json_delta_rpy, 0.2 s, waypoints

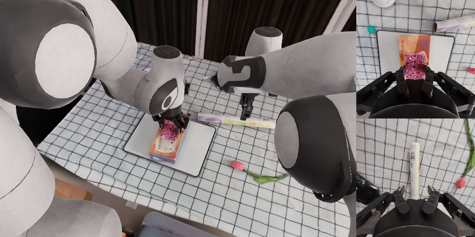R 620 9 89, 0 -1 -100, -97 -26 0, 68. L 445 225 82, 0 0 -100, 10 -99 0, 52. Camera -3 0 795, 55 24 -80, 40 -92 -1

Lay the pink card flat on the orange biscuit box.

{"right": {"position": {"x": 0.0, "y": 0.0, "z": -0.1}}, "left": {"position": {"x": -0.2, "y": 3.9, "z": -9.6}, "rotation": {"roll": 0.2, "pitch": 0.0, "yaw": 0.5}, "grip": 0.15}}
